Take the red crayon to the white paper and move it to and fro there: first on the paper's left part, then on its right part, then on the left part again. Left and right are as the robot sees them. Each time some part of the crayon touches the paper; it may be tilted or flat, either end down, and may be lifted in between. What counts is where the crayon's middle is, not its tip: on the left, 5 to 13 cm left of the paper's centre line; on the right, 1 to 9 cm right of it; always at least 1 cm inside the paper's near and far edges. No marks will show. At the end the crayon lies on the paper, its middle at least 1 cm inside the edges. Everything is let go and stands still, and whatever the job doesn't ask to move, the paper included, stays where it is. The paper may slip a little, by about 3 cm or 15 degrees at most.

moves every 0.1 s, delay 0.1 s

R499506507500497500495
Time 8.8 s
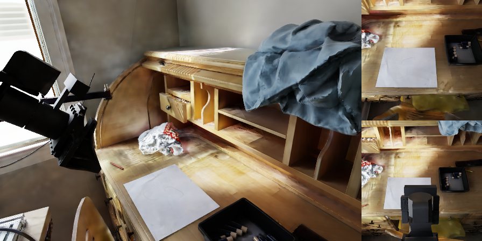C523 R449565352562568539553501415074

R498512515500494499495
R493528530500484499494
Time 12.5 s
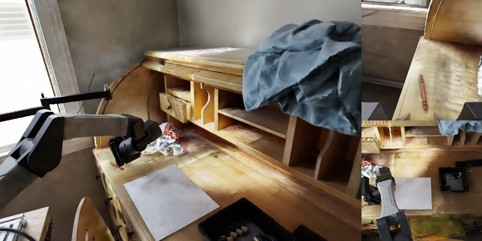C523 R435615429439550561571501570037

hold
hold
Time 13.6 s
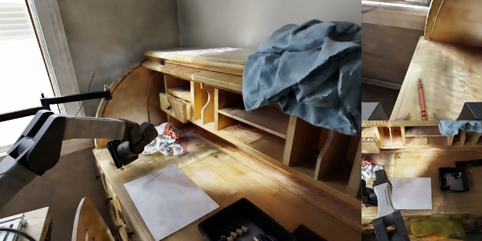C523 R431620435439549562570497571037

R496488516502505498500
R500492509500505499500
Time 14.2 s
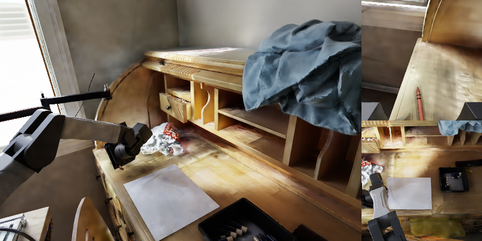C523 R427623438440548564572498569037

R503513499496502500500
R503515499496502500500
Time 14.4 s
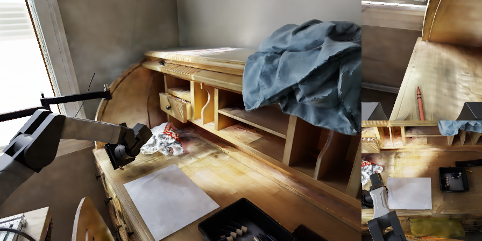C523 R427623438440548564573499569037

R503517498496502500500
R503515499497502500500
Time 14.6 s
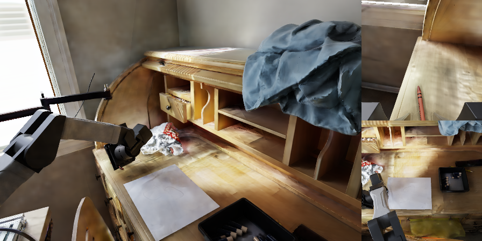C523 R427624438440548564573500569037

R503513499497502500500
R503512499497502500500
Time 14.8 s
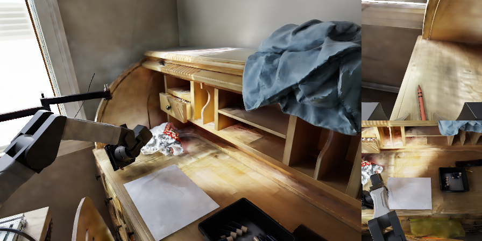C523 R427625438440548564573500569037

R503512500
R503512500
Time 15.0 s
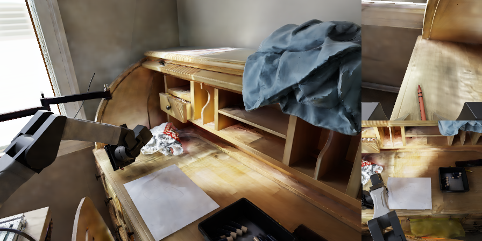C523 R427625438440548564573501568037

R504512500
R504509500
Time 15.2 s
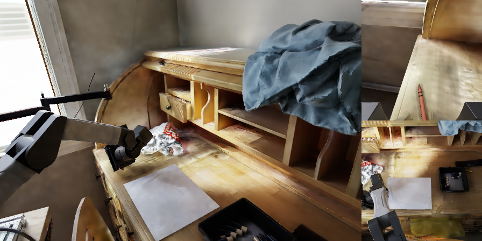C523 R427625438440548563573501568037

R504508500
R504508500
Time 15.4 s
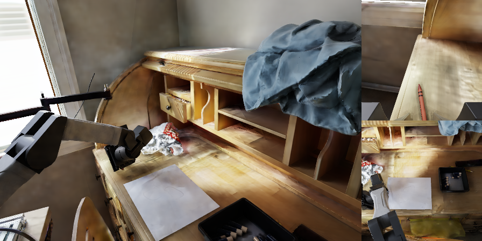C523 R427625438440548564573502568037

R502504500499500498464
R501499499499500498464
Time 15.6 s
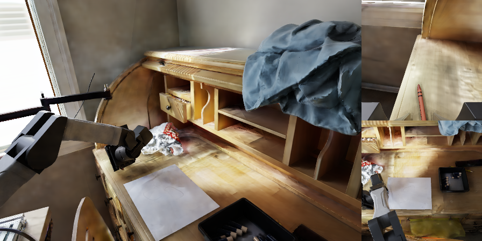C523 R427625438440548564574501568029

R499499497498500499478
R497499497498500500495
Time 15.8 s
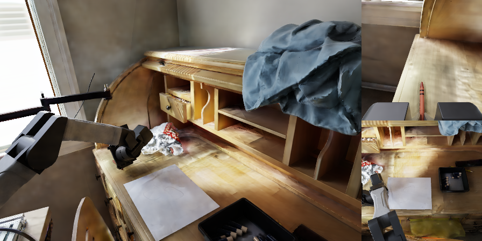C523 R428625439441549564574500568005

R498493498499500499495
R499487499500500499495
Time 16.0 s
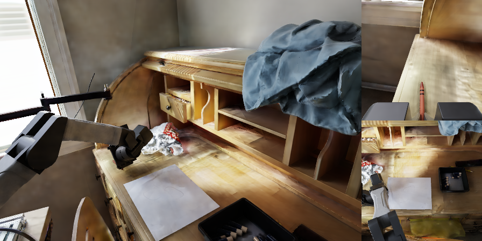C523 R428625439441549564574500568005

R503474499501502496495
R507460498502505493495
R513449492500512489495
R520437488498518486495
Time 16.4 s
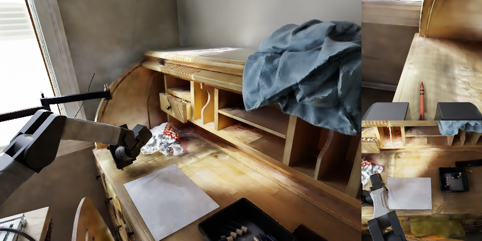C523 R428625438444552565575499566005

R525435482494524486495
R528441477491529486495
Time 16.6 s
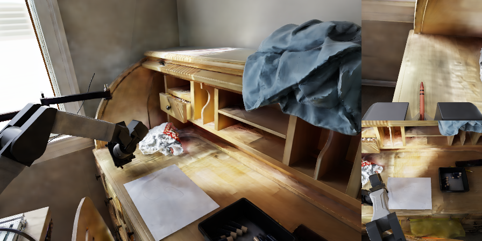C523 R431620435453557567581496559005

R530455469486534489495
R531466463483538492495
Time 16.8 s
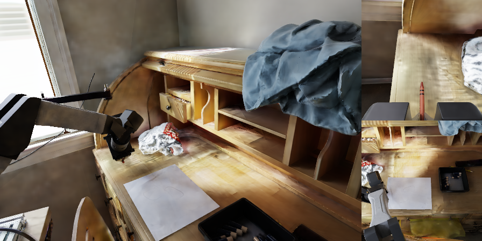C523 R435614432467564570588493547005

R532471461482541495495
R532471459483542496495
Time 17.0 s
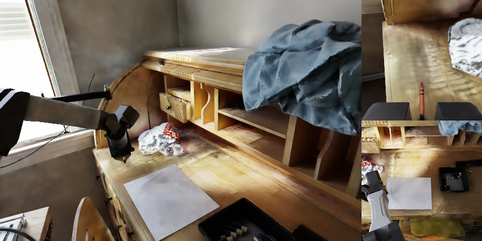C523 R440612427482572567595494531005

R533469460486542498495
R533467462490542499495
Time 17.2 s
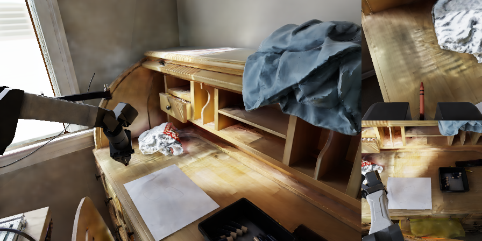C523 R443613421495580560599496513005

R534467468496540499495
R538464473501538498495
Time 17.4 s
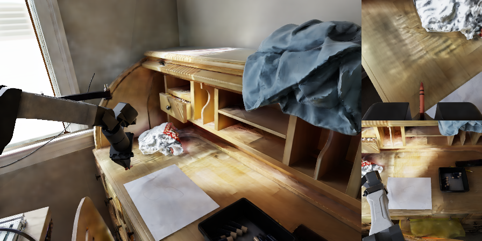C523 R445614416503585553600498498005

R535466477504534498495
R530470481505529498495
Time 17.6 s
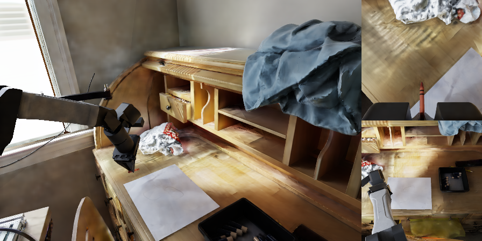C523 R451614411514587547597498475005

R522476486505522499495
R514482489504516500495
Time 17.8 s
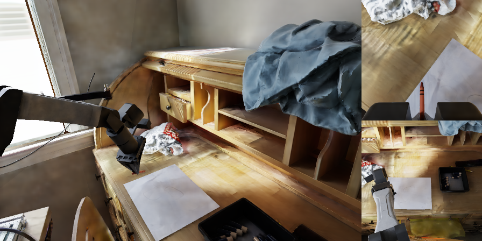C523 R456614408521587544592497462005

R508489492502510501495
R504497493501506501495
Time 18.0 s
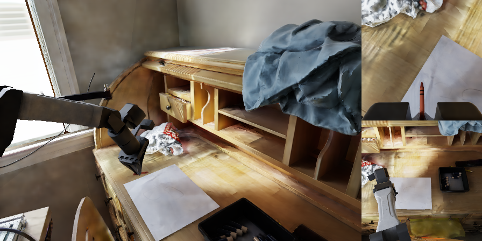C523 R457614406524588542589498455005

R502503493500503502495
R501509492499502503495
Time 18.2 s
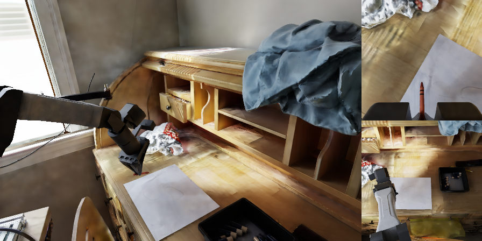C523 R457614406525588541588498453005

R500514492498501503495
R500513492498501503495
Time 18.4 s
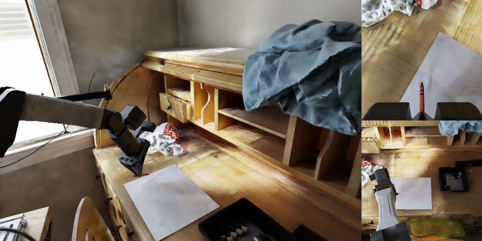C523 R457616406524588540588498452005

R500508492
R501504493499501502495
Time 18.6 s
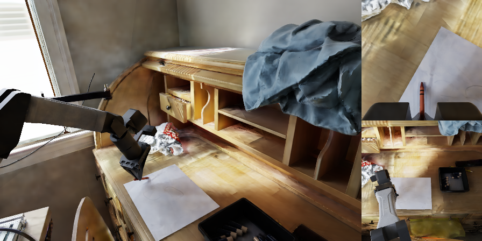C523 R457619406523589539588498452005

R500503492
R500504492
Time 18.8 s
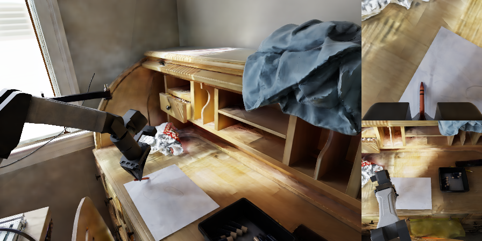C523 R457620406523589539588498452005

R500504492
R500504492
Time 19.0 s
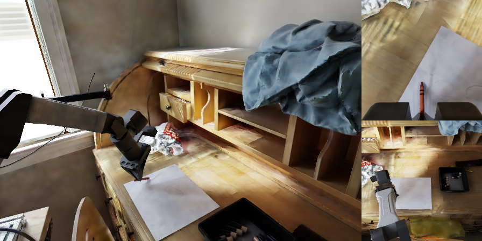C523 R457620405523589539588498452005

R500504492
R500504492
R500504492
R500504492
R500502493
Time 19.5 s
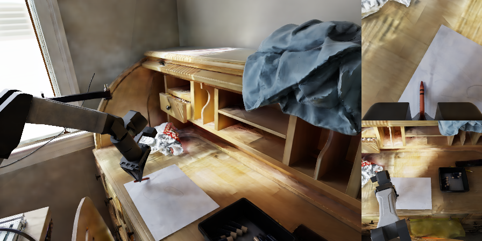C523 R457620405523589538588498452005

R500500495
R500498498
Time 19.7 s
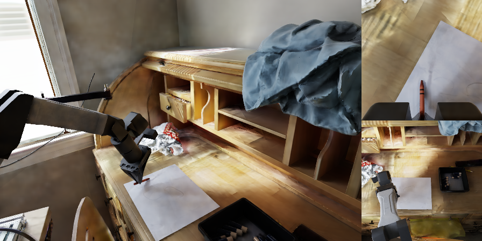C523 R457622404522590537587499451005

R499497501
R499497501
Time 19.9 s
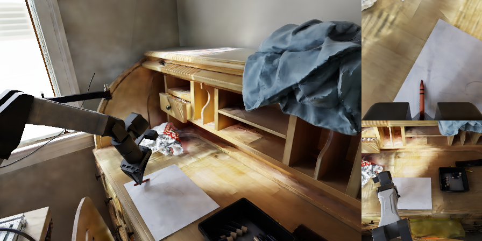C523 R457622403522590537587499451005

R499496501
R500497501
R500497501
R500497501
R500497501
R500497501
R500497501
R500497501
R500497501
R500497501
R500497501
R500497501
R500497502
R500497501
R500497502
R500497502
R501492503
R502486504502499499495
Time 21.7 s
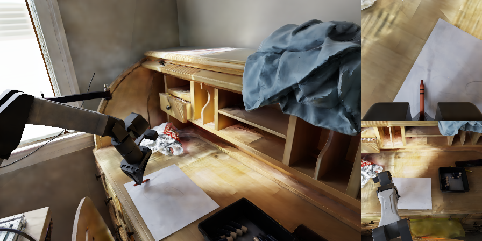C523 R457622403522590537587499451005

R508475504505500496495
R514464504507501494495
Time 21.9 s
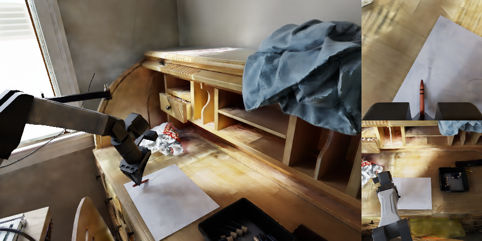C523 R456622402521591536587500451005

R526457495508505493495
R535455486509507492495
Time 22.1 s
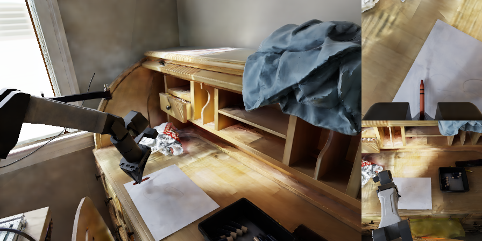C523 R458618402522590538587499450005

R544466475507510493495
R546477467505512495495
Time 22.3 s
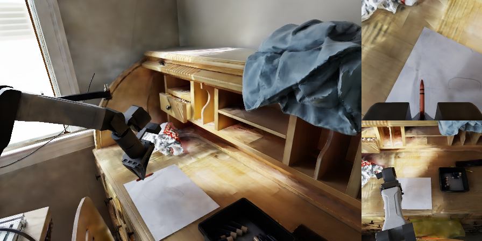C523 R463613399527588539584499446005

R543490464502512497495
R540497464501511498495
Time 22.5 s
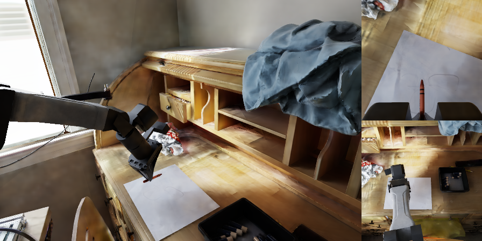C523 R471611392531587538579499439005

R531502470500509499495
R525508475499507500495
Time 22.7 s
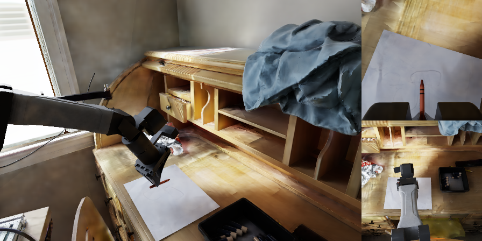C523 R477611385533587536575499434005

R514515487499504501495
R507521495498501502495
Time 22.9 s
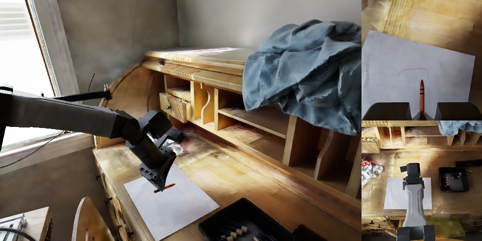C523 R480611380535587534572499430005

R501528500497500503495
R499533501496499504495
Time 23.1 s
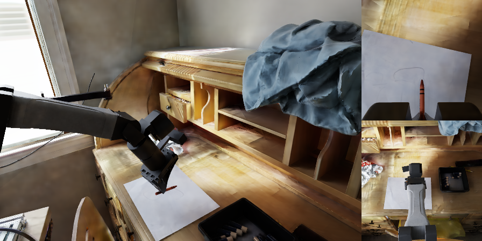C523 R480612379534588533571499430005

R499532501496499504495
R499529501497499504495
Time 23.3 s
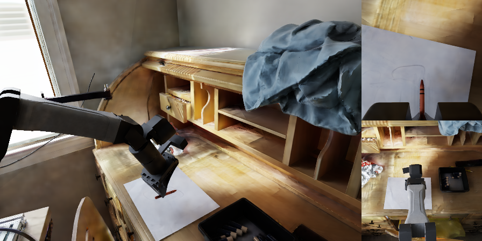C523 R480616378532589532571500430005

R500523501498499503495
R501519502
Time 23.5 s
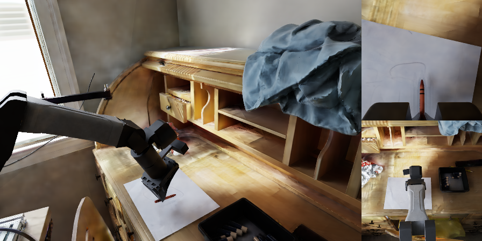C523 R479619378530590531571500430005

R502516502
R502516502498499501495
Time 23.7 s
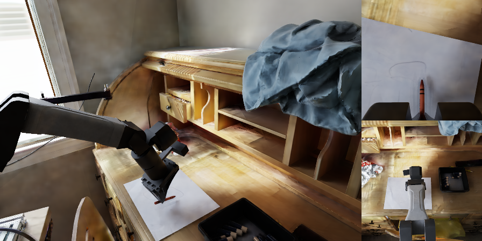C523 R479620378530590530571500430005

R501517502
R501517502
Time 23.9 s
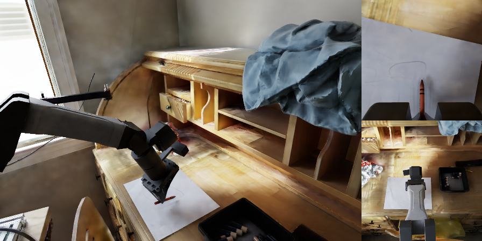C523 R479620378529591530571500430005

R502514502
R502513502
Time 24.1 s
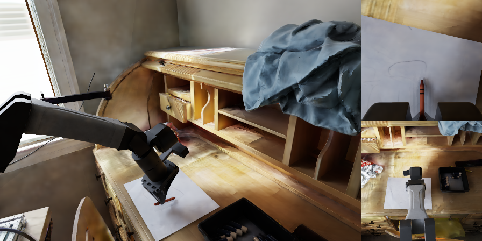C523 R479621378529591530571500430005

R502513502
R502513502
R502513502
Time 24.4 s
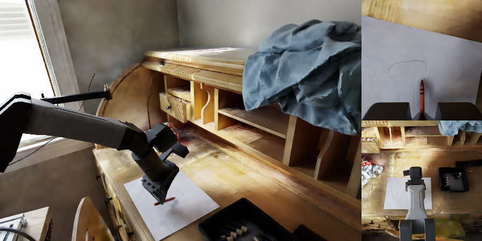C523 R479621378529591530571500430005

R502511502
R502508502
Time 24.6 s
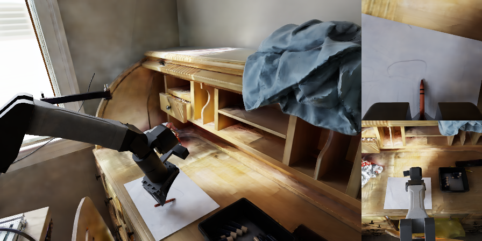C523 R479622378529591530571500430005

R502506501
R502503501
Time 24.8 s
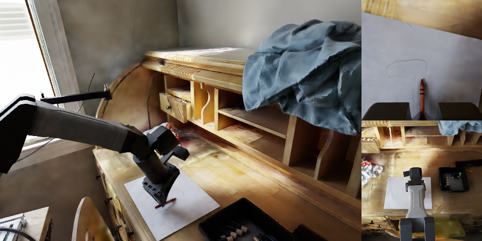C523 R479624378528591529572500430006

R502500501
R502499501
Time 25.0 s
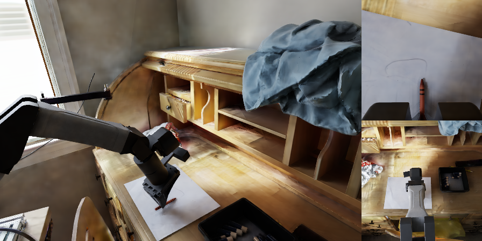C523 R479624378528591529572500430006

R502499501
R501499500
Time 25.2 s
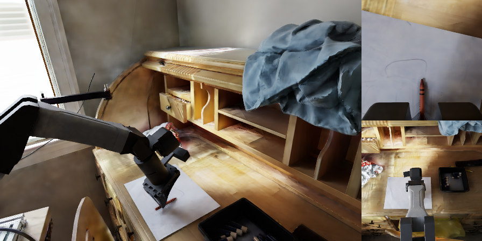C523 R479624378528591529572500430006

R501499500
hold
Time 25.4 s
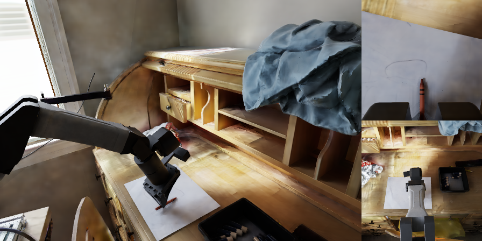C523 R479624378528591529572500430006

hold
R501493501501501499495
R503488501502501498495
R502477506503500496495
R502466511504499494495
R494457523506496492495
R487449535507492491495
R475450547507489492495
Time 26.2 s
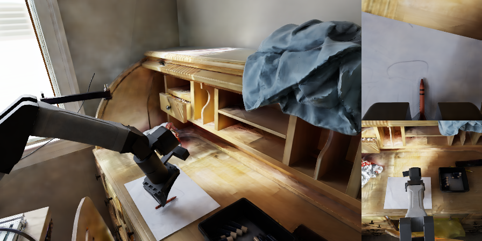C523 R478623380529591530573500431006

R467456551507487493495
R463468548505487495495
